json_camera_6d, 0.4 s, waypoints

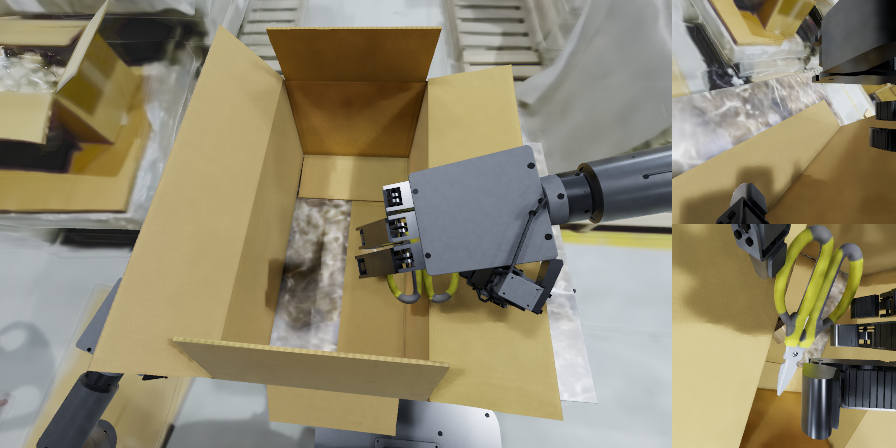R 117 40 393, 18 33 93, 89 34 -29, 70, tips -58 -53 144, -89 -150 147, -48 -138 137, -6 -90 64. L -247 116 559, 6 10 99, 5 -99 10, 129, tips -62 47 147, -94 191 126, -74 219 119, -11 105 32. Camera 723, -7 -40 -91
{"right": {"position": [0.117, 0.040, 0.393], "rotation": [0.415, -0.880, 0.230, 0.892, 0.344, -0.293], "gripper": 0.070, "thumb": [-0.058, -0.053, 0.144], "index": [-0.089, -0.150, 0.147], "middle": [-0.048, -0.138, 0.137], "ring": [-0.006, -0.090, 0.064]}, "left": {"position": [-0.247, 0.116, 0.559], "rotation": [-0.997, -0.048, 0.066, 0.055, -0.993, 0.101], "gripper": 0.129, "thumb": [-0.062, 0.047, 0.147], "index": [-0.094, 0.191, 0.126], "middle": [-0.074, 0.219, 0.119], "ring": [-0.011, 0.105, 0.032]}}

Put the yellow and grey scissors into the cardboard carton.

{"right": {"position": [0.046, 0.112, 0.485], "rotation": [0.457, -0.847, 0.271, 0.837, 0.307, -0.453], "gripper": 0.068, "thumb": [-0.058, -0.053, 0.144], "index": [-0.089, -0.150, 0.147], "middle": [-0.048, -0.139, 0.137], "ring": [-0.006, -0.090, 0.064]}, "left": {"position": [-0.247, 0.117, 0.559], "rotation": [-0.997, -0.049, 0.066, 0.055, -0.993, 0.102], "gripper": 0.129, "thumb": [-0.062, 0.047, 0.147], "index": [-0.095, 0.192, 0.126], "middle": [-0.074, 0.219, 0.119], "ring": [-0.011, 0.105, 0.032]}}
